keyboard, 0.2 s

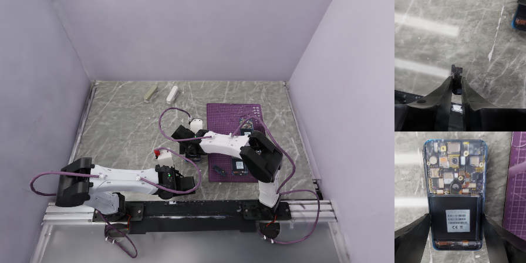R 4 912 459, 0 82 58, 100 0 0, 71. L -104 860 299, -16 72 67, 97 1 22, 14. Camera 954, 2 85 52, 100 -3 0

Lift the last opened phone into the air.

R> f6 k2 x41 L> x14
